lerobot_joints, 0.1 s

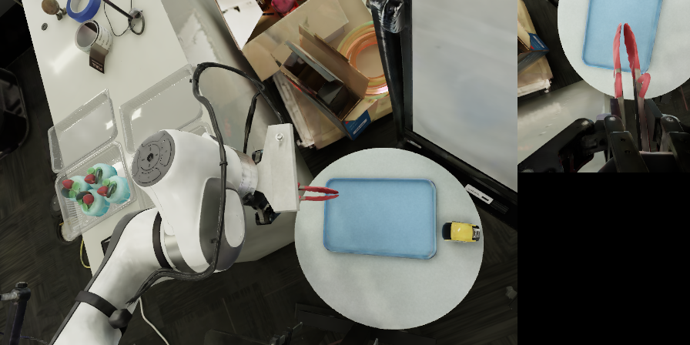R joints 6 9 1 -127 -10 136 -86, 543 44 46, 2 -12 -99, -99 -16 0, 28. Camera 465 -190 717, 16 39 -91, 9 -92 -38
{"j1.pos": 6.5, "j2.pos": 8.6, "j3.pos": 0.5, "j4.pos": -127.4, "j5.pos": -10.2, "j6.pos": 135.7, "j7.pos": -86.0, "grip.pos": 31}

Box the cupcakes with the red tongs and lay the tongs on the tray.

{"j1.pos": 6.2, "j2.pos": 10.3, "j3.pos": -1.2, "j4.pos": -130.7, "j5.pos": -16.8, "j6.pos": 140.9, "j7.pos": -85.6, "grip.pos": 11}
